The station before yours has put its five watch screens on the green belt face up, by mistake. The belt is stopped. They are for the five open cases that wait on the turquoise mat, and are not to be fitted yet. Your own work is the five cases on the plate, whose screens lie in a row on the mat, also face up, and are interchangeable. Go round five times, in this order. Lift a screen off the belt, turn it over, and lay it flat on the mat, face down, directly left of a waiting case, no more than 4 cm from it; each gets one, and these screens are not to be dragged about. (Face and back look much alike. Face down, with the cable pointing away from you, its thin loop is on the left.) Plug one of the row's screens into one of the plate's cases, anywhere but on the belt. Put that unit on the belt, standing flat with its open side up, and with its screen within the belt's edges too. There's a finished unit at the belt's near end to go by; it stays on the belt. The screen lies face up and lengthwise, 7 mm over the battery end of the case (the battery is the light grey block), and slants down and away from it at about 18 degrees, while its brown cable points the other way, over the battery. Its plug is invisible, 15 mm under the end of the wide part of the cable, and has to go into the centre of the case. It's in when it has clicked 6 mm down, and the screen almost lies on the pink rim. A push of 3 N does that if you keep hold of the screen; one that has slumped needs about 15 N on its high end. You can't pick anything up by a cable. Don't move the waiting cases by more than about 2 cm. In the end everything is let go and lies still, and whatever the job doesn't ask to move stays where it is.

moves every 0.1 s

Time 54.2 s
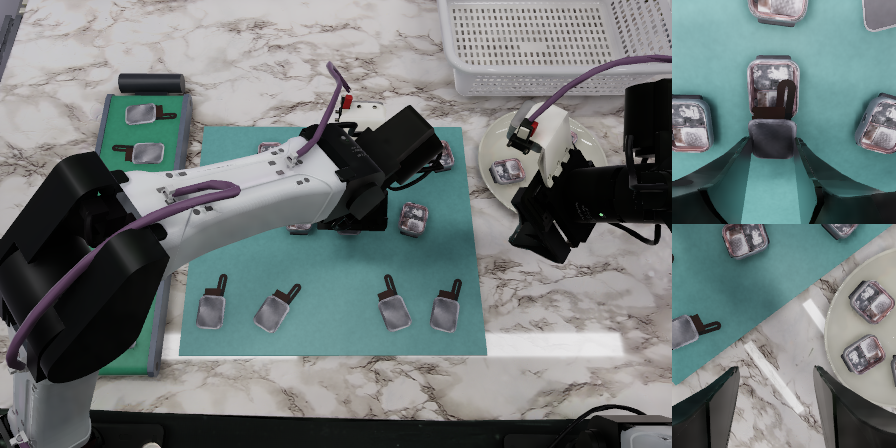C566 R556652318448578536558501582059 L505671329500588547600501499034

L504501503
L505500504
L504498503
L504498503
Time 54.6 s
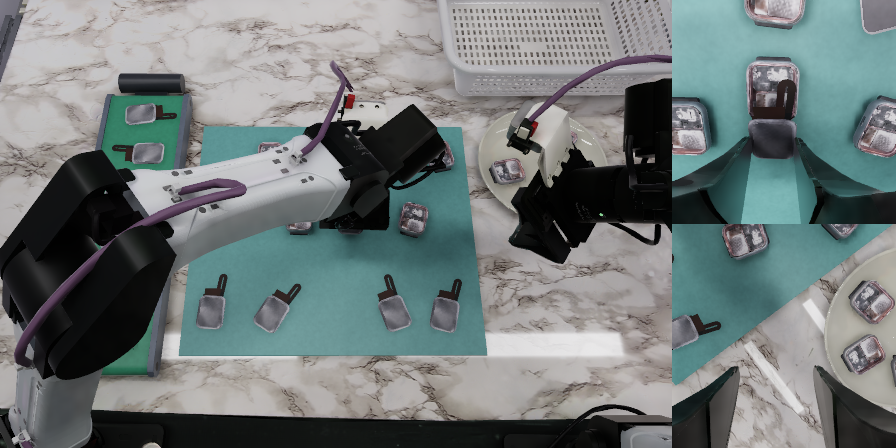C566 R556652318448578536558501582059 L505672329499589546600501499034

L502499502
L502499501
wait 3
L501502500
L500505500
L500508499
L499510499
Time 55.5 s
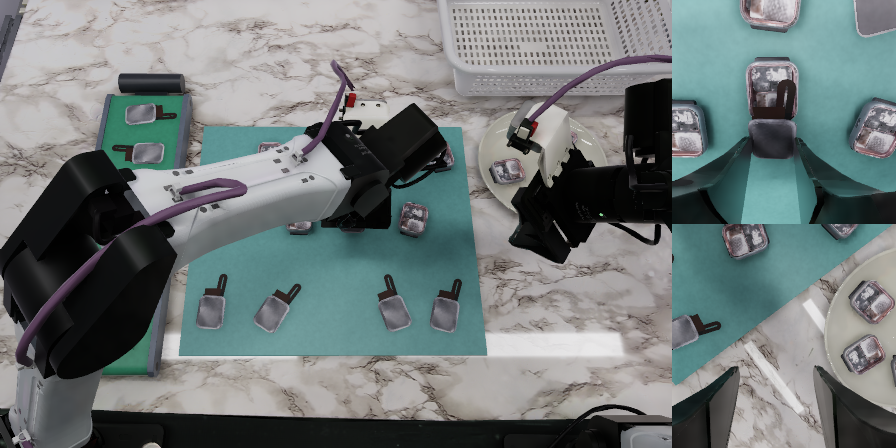C566 R556652318448578536558501582059 L506672330500588547600500499034

L498510498
L496510496
L495510495
L494510495
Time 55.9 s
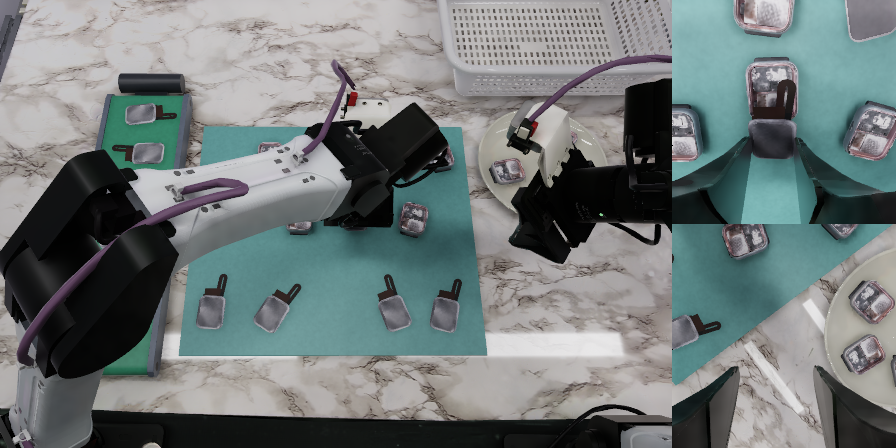C566 R556652318448578536558501582059 L507672330502588548600499499034

L494511495
L494510494
L494509495
L494507495
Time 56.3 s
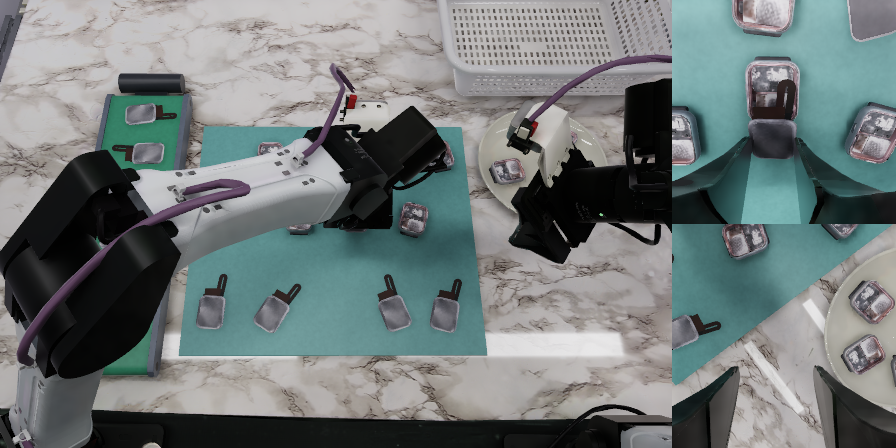C566 R556652318448578536558501582059 L507673330502588548600499499034

L494506495
L496503497
L496503496
L496498498499500501490
L497493499500500500490
L497493499
L497493499
L497493499
L497493499
L497494499
L498494499
L498494499
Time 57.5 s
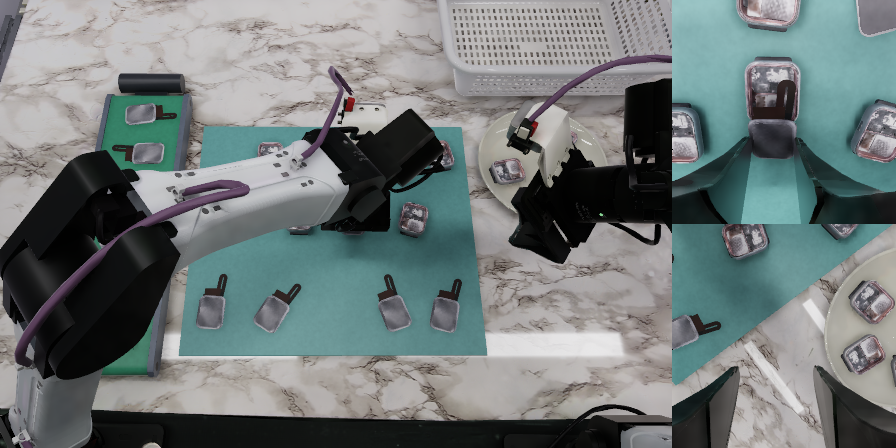C566 R556652318448578536558501582059 L506673329501588547600500499034

L500494500
L501494501
L503494502
L504495504
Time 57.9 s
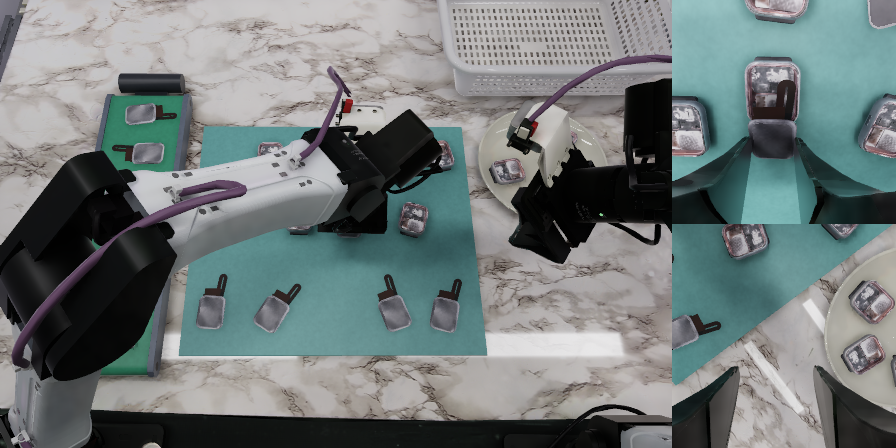C566 R556652318448578536558501582059 L505673328500589546600501499034

L504495504
L504496504
L504497504
L504498504
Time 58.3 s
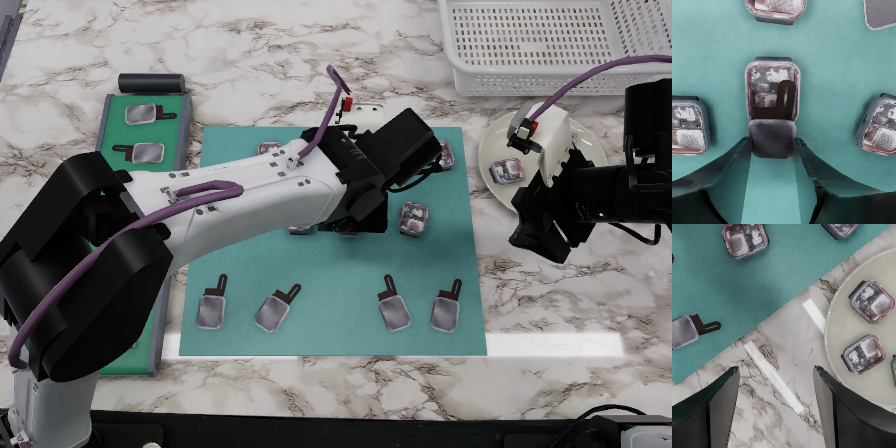C566 R556652318448578536558501582059 L505672328500589547600500499034

L504498504
L503498503
L503499502
L502499502
